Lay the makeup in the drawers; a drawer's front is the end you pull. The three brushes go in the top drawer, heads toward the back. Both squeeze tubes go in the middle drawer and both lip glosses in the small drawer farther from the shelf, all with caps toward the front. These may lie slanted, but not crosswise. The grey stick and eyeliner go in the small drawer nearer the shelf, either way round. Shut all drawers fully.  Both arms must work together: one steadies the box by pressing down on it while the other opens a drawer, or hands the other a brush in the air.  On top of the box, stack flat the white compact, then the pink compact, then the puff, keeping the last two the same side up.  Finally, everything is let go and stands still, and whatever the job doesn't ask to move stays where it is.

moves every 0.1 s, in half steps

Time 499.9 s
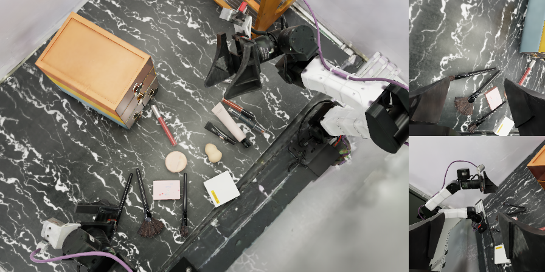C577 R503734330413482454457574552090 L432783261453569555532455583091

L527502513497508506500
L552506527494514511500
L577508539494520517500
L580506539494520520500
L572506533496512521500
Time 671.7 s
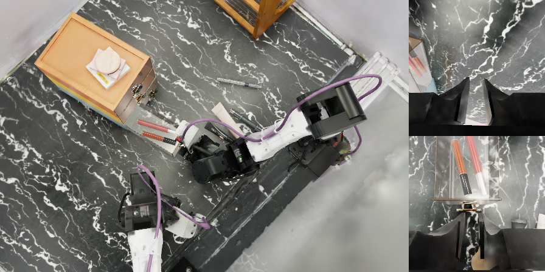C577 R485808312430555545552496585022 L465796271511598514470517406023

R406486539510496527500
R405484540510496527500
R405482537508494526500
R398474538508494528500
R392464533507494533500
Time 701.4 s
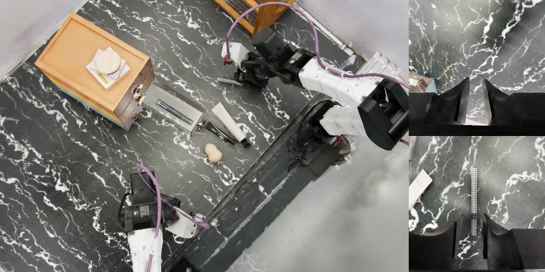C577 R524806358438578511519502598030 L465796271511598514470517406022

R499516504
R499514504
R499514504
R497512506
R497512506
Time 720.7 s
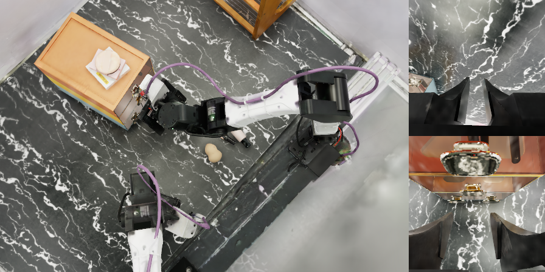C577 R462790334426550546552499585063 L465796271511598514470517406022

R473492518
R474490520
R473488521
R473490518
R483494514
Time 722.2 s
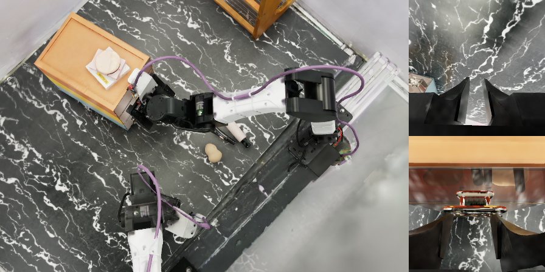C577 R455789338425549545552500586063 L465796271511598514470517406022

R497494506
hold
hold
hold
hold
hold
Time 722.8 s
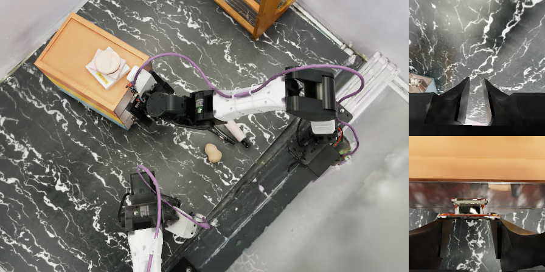C577 R455789339425549545551500586063 L465796271511598514470517406022

R500500500500500500461
R500500500500500500461
R500500500500500500471
R500500500500500500486
R500500500500500500486
R500500500500500500486
R518500490
R537500481
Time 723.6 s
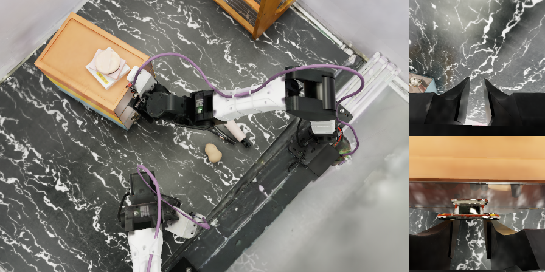C577 R455789339425548545551500586039 L465796271511598514470517406022

R564502468
R588502456
R584502457
R584502457
R584502454
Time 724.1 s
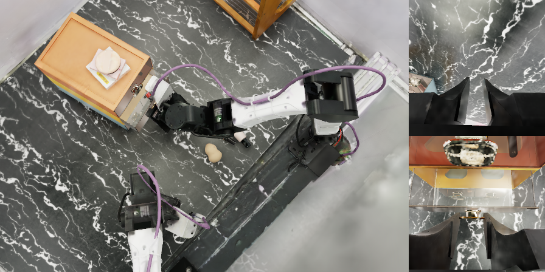C577 R467789333424548544551500586039 L465796271511598514470517406022

R581502457
R587502454
R588502453
R583502456
R580502458
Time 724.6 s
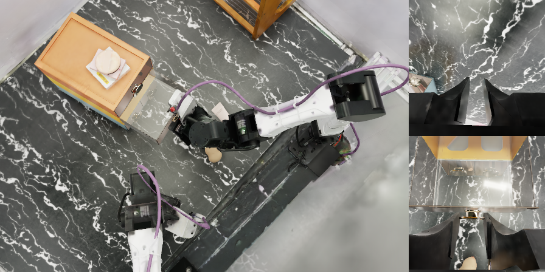C577 R480789325424548545551500586039 L465796271511598514470517406022

R567502465
R563502470
R555502474
R545502481
R538502485
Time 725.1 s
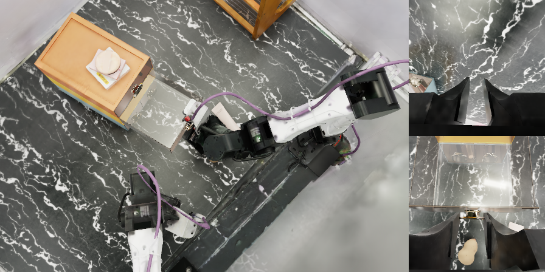C577 R488789320425548545551500586039 L465796271511598514470517406022

R533502485
R533502485
R533500485
R533502485
R533502485
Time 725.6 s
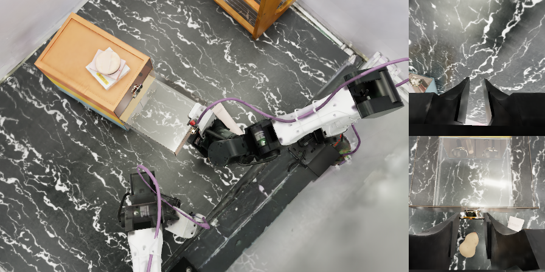C577 R491789317425548545551500586039 L465796271511598514470517406022

R528500489
R523502492
R518500496
R516500496
R516500496
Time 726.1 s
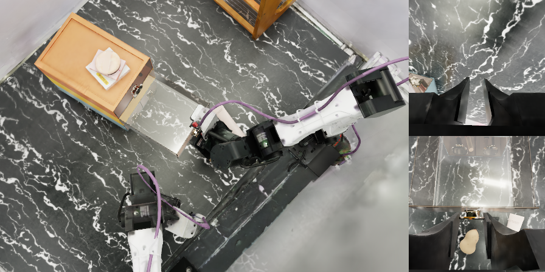C577 R492789316425548545551500586039 L465796271511598514470517406022

R516500496
R514500497
R510500502
R504500501
hold
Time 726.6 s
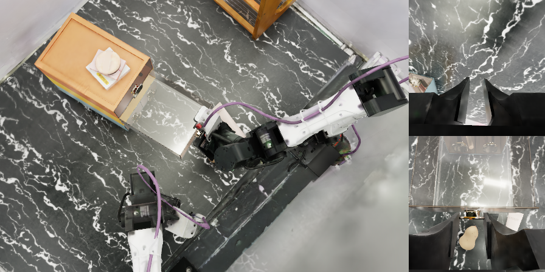C577 R494789316425548545551500586039 L465796271511598514470517406022

hold
hold
R500500503500502500518
R500500503500500500518
R500500503501500499516
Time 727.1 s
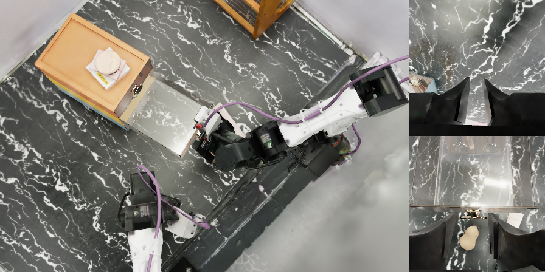C577 R494788315424548544551500586055 L465796271511598514470517406022

R499504504
R516490496
R530476488500504497500
R560474489494514497500
R582476498487524498500
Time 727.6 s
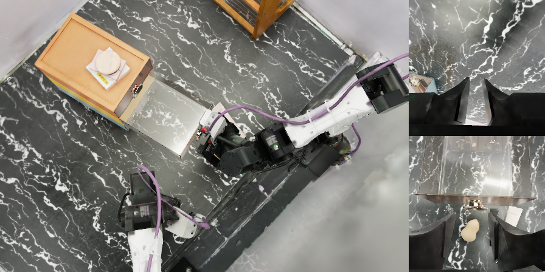C577 R498786312424549543550501587056 L465796271511598514470517406022

R572486511487528498500
R573510538484536496500
R570526557482542493500
R557526553485536493500
R552540567483536491500
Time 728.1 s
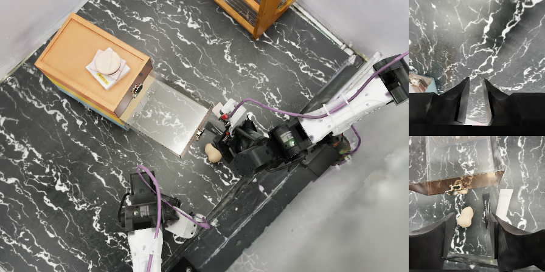C577 R508784316431553549563512577056 L465796271511598514470517406022

R549556576482534487500
R547566574480532486500
R539568557480522486500
R526566533480512488500
R518564519485506490500
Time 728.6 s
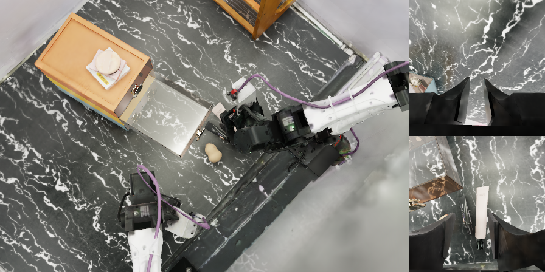C577 R515793329443560556576514563056 L465796271511598514470517406022

R508554511485504493500
R503542506487502496500
R501536501490500496500
R501536499493500496500
R504538499496498493500
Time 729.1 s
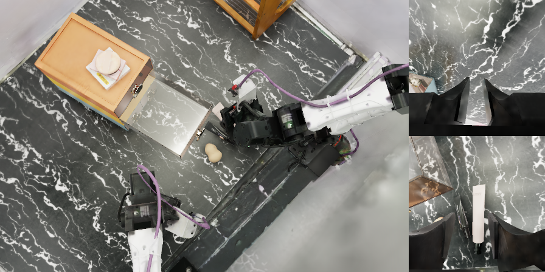C577 R515798331443562554578518560056 L465796271511598514470517406022

R504540499496500493500
R504540499496500493500
R506534500497500494500
R506526500497500494500
R506520500497500494500
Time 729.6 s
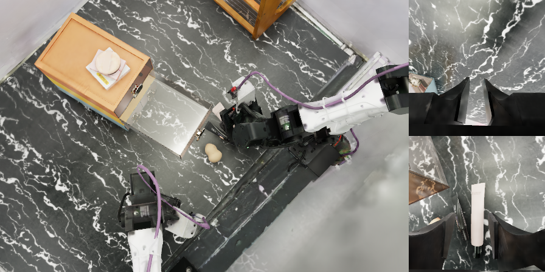C577 R515801330444562554578518561056 L465796271511598514470517406022

R506518500497500494500
R507518499497500494500
R508520500496500493500
R508518500496500493500
R506514500497500494500
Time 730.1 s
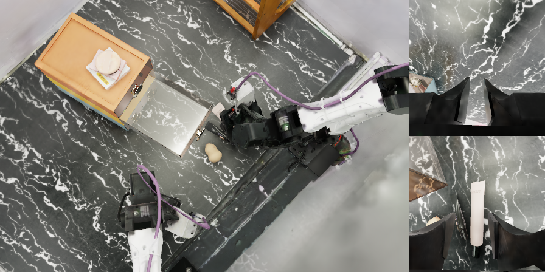C577 R516803330444564553577517561056 L465796271511598514470517406022

R503508500
R503504500
hold
hold
hold
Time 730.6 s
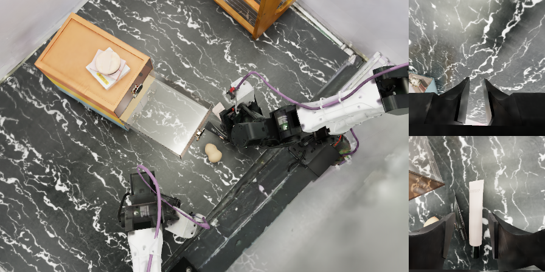C577 R516804330445565553578516561056 L465796271511598514470517406022

R500504500500500500486
R499510501500500500486
R499512501500500500489
R497516500
R494514500
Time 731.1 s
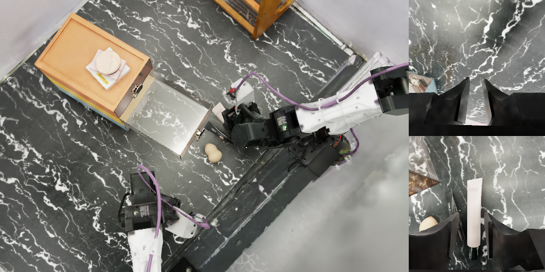C577 R517806330446565553578515561042 L465796271511598514470517406022

R493512499
R493512499
R493512499
R493512499
R494514500
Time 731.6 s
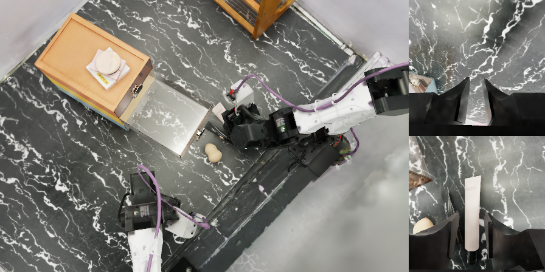C577 R517809330446565553578515561042 L465796271511598514470517406022

R493512499
R493510499
R493512499
R492512500
R492512500
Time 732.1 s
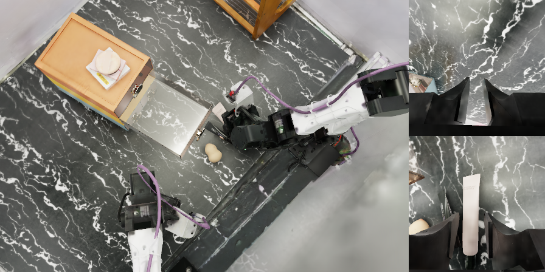C577 R517812330446565553578515561042 L465796271511598514470517406022

R492512500
R490512498
R496514499
R500500500
R500500500500500500500
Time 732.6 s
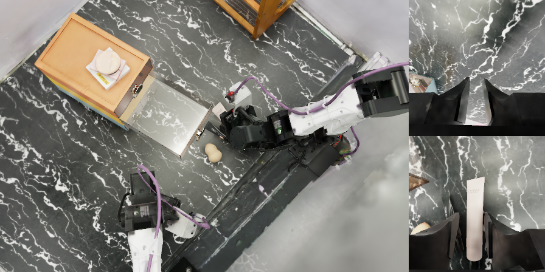C577 R514812330444563553578518560042 L465796271511598514470517406022

hold
hold
R503500500499500499473
R503500500499500499473
R503500500501500499480
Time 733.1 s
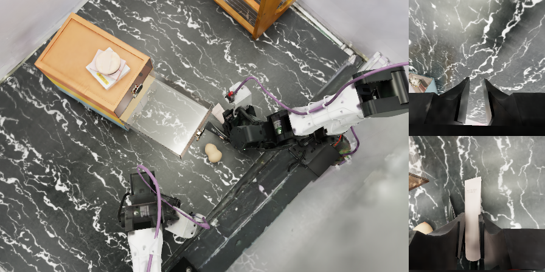C577 R514812330444564553578518561023 L465796271511598514470517406022

R503500500501500499493
R503500500501500499494
R503500503501500499494
R501500501501500499504
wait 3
R503476503
R503452503
R500428503500500497500
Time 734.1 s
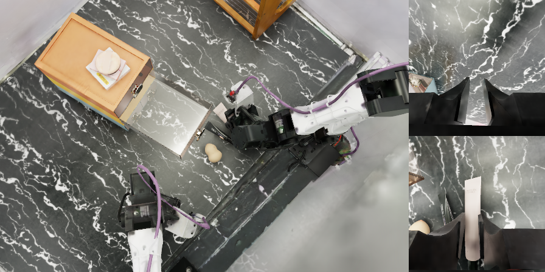C577 R517811331446565553578516561022 L465796271511598514470517406022

R487408498
R491398506501498499500
R507402513501496493500
R508388528507490485500
R502372540510482482500
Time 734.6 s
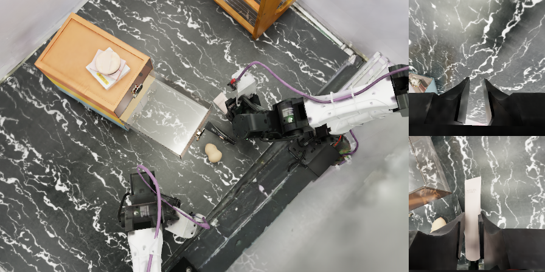C577 R516792334446565554578514560022 L465796271511598514470517406022

R475364544516476476500
R457366542519470473500
R435400525520470472500
R421434508519470473500
R415458499517474478500
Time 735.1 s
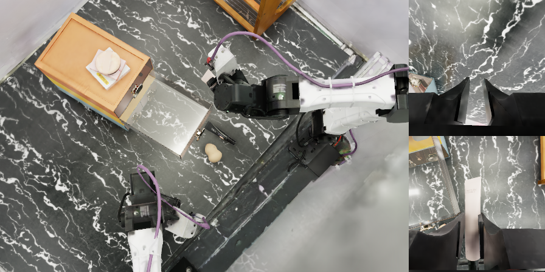C577 R507772341451567555572496569022 L465796271511598514470517406022

R435470496513480487500
R427468494511484494500
R417468492513488499500
R394466489516488499500
R411472489513490502500
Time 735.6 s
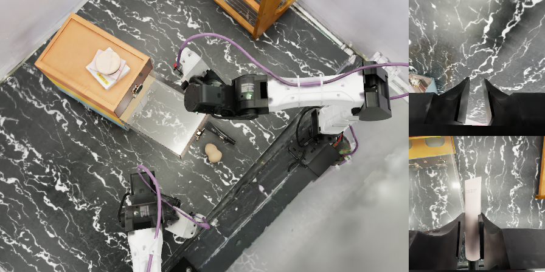C577 R493770341453569555565485574022 L465796271511598514470517406022

R414478492516494502500
R412478496518496502500
R398474496520496503500
R402496495518496502500
R421512496516496502500
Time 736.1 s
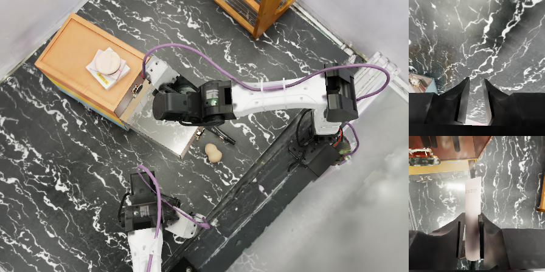C577 R480773340455568558562477575022 L465796271511598514470517406022

R446524499513498504500
R458528500510498510500
R463532497508500517500
R470542498507500516500
R472530497507500513500
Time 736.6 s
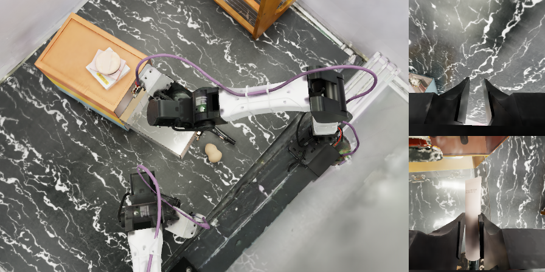C577 R478783340458569559560473575022 L465796271511598514470517406022

R468520495507500516500
R465516495505500517500
R470520495505500514500
R475520497507500513500
R472514497507500513500
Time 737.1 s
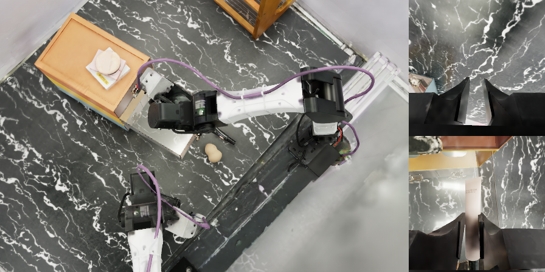C577 R477788340457568559561474575022 L465796271511598514470517406022

R475510497507500513500
R473508495506500511500
R475510497506500511500
R476512495506500511500
R477510497506500511500
